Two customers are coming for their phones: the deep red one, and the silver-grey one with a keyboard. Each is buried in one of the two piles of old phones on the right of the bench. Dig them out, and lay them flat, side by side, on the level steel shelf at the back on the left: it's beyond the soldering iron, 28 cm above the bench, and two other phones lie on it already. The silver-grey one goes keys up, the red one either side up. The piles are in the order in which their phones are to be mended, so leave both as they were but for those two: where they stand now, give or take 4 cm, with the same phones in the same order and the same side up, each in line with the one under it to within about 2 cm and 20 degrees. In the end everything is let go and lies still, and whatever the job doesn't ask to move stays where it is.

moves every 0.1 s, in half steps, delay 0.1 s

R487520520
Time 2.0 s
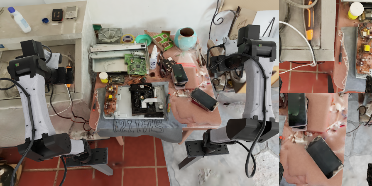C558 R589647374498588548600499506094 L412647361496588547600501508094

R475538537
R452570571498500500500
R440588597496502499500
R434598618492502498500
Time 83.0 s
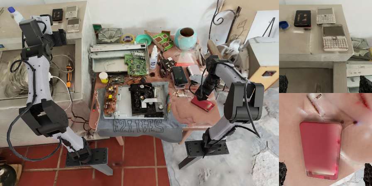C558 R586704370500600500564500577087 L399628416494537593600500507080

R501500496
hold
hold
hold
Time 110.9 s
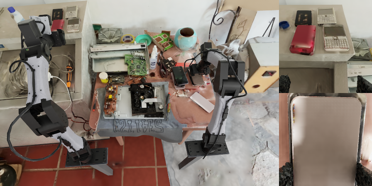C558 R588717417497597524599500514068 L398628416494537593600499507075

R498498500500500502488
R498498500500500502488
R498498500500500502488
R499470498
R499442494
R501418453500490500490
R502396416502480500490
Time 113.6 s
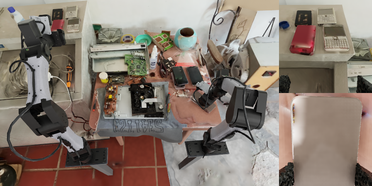C558 R590717368483597517575501566066 L398628416494537593600499507075

hold
hold
R500498500500500500521
R500498500500500500521
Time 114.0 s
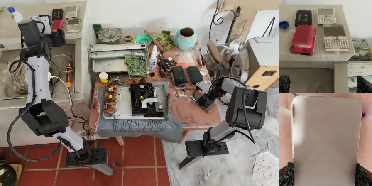C558 R590717368483597517575502566068 L398628416494537593600499507075

R500498500500500500515
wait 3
R502472500
R502444500
R501406529500506498500
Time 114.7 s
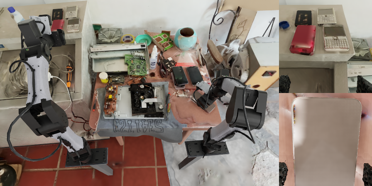C558 R590717368482597517575502566085 L398628416494537593600499507075

R498376553500512498500
R495400581499528498500
R487446589492542500500
R486500585481552504505
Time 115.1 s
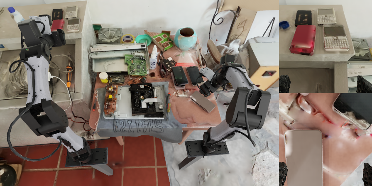C558 R590699382484595527578495562085 L398628416494537593600499507075

R493522587479560501505
R499516598486562499506
R501508607493564496500
R501506615495562495500
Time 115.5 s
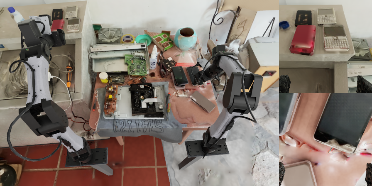C558 R588702398486596524590502543092 L398628416494537593600499507075

R500510619495560495500
R500510603493548494500
R499512580491536494500
R502510535489524493500
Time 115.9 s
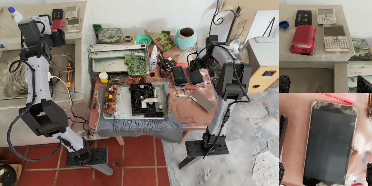C558 R587703418491596528598503522093 L398628416494537593600499507075

R504508509491516494500
R502508490489512493500
R502508492491510494500
R501506494494508492500
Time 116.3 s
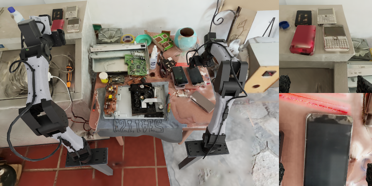C558 R587703421492596527599504516093 L398628416494537593600499507075

R500506498494506492500
R500506500495504495500
R500506500497504497500
R503504497
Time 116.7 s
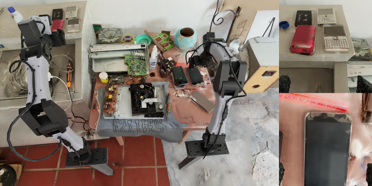C558 R587703421495597525599502513093 L398628416494537593600499507075

R502502499
hold
hold
hold
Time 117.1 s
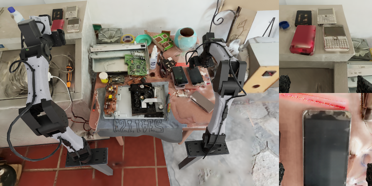C558 R587704421496597524599501512093 L398628416494537593600499507075

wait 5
R502522490
R505542481500502500500
R506564477
R506566483
R507546506513504499500
R507538514515502499500
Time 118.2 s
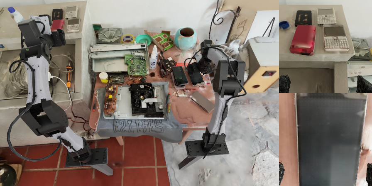C558 R587715415496598517599502512093 L398628416494537593600499507075

R506526518515502499500
R506524516511502498500
R505518512508502500500
R505516505506502499500
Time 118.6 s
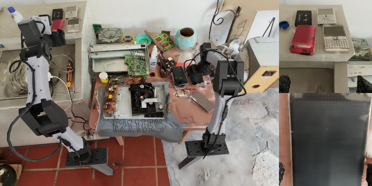C558 R587718417496598522599501512093 L398628416494537593600499507075

R506516501
R505516497
R504512499
R505514497
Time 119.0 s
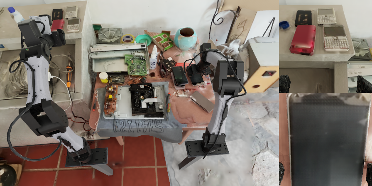C558 R587719417496597523599501512093 L398628416494537593600499507075

R504508499
R504502501
R501498504
hold
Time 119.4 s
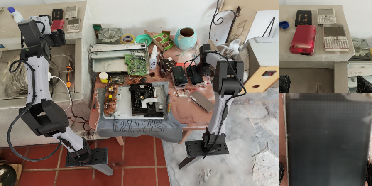C558 R587720417496597523599501511093 L398628416494537593600499507075

hold
hold
hold
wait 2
R500498498500500500475
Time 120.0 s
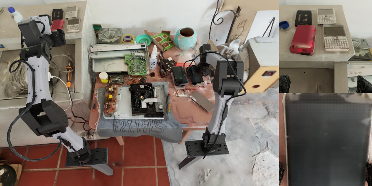C558 R587721417496597524599501511093 L398628416494537593600499507075

R500498498500500500475
R500498498500500500487
R499498498500500500488
R500498498500500500488
R500498498500500500488
R500470498
R499440498
R501406463500490500490
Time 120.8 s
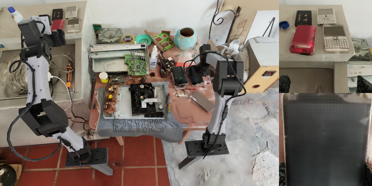C558 R587721417497597524599501511081 L398628416494537593600499507075

R502372433502478500490
R505378396504456501490
R507406368506438501490
R503450353501426502490
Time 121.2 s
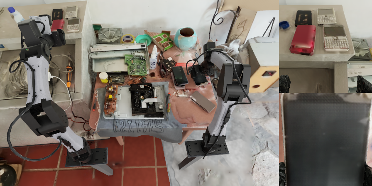C558 R589708407496597523598499520081 L398628416494537593600499507075

R497478351499418504490
R489486366501420504490
R488482378505426505490
R487490400509444506490
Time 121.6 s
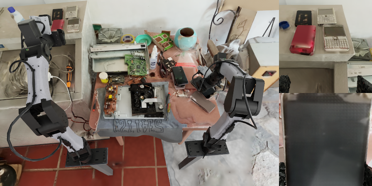C558 R591707383490598517587500549081 L398628416494537593600499507075

R488506415509460506490
R487522443506474508490
R488532474506482508490
R490524506513486505490
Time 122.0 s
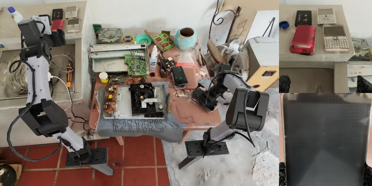C558 R591712366486598512578503562081 L398628416494537593600499507075

R493516521515490506490
R493506521513492505490
R494500515509494504490
R494498509505494505490
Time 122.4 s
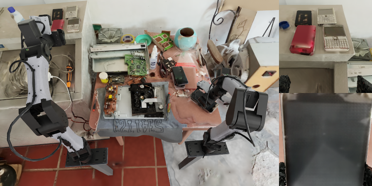C558 R590715367485598516577501564081 L398628416494537593600499507075

R494498507503494505490
R494496507503494505490
R494496507503494505490
R494496507503494505490
R495496505503494505490
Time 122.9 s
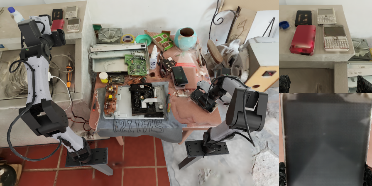C558 R590715367485597516576501565081 L398628416494537593600499507075

R497498505
R497498505
R497498505
R497498505
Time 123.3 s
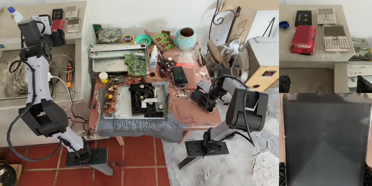C558 R590715367484597517575501567081 L398628416494537593600499507075

R497498505
R497498505
R497498503
R497498503
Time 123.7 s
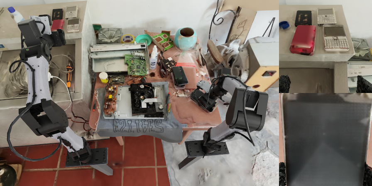C558 R590715368483597517574501567081 L398628416494537593600499507075

hold
hold
hold
R498500500500502500514
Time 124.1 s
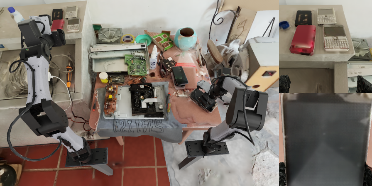C558 R590715368483597517574502567081 L398628416494537593600499507075

R498500500500502500514
R502500499500502498511
R507500498
R507500496499502496500
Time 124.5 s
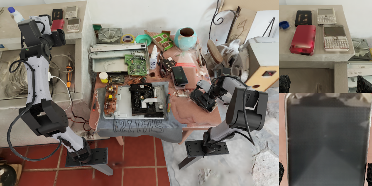C558 R589715368481596518574502567093 L398628416494537593600499507075

R507500496499502496500
R507490498499502496500
R507480498
R506452499
R506426499
R495386505499510496500
R482360508499516498500
R462358522500530502500
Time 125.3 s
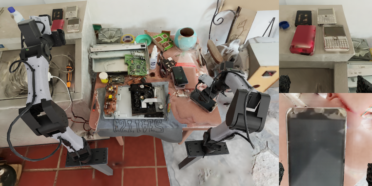C558 R590703374482596523575499566093 L398628416494537593600499507075

R446374528499542506500
R443394531496550509500
R446404536496554509500
R461426534494548507500
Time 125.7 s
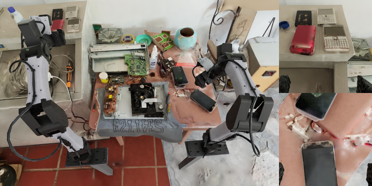C558 R580681383482593533584497555093 L398628416494537593600499507075

R473448526491542504500
R492478508487530501500
R503496495488522499500
R509506488490514498500
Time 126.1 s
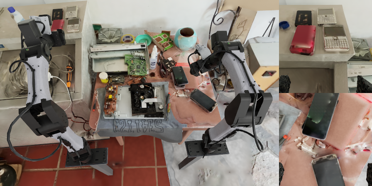C558 R574671390483592536591501541093 L398628416494537593600499507075

R507506487491508496500
R507506489493506494500
R508506492493504494500
R505504495495504495500
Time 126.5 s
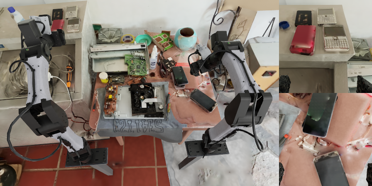C558 R575671388484593534593502537093 L398628416494537593600499507075

R503502497
hold
hold
hold
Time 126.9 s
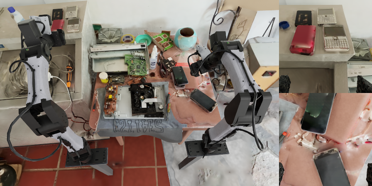C558 R575672388486594532593502536093 L398628416494537593600499507075

hold
hold
hold
hold
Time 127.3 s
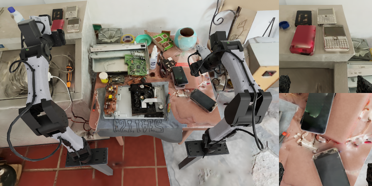C558 R575672388486594532593501536093 L398628416494537593600499507075

hold
hold
hold
hold
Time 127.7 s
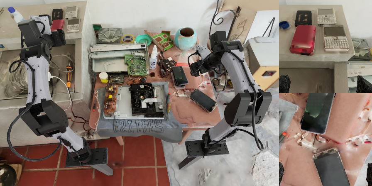C558 R575672388486594532593501536093 L398628416494537593600499507075

hold
hold
hold
hold
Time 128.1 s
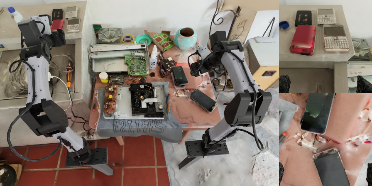C558 R575672388486594532593501536093 L398628416494537593600499507075

done
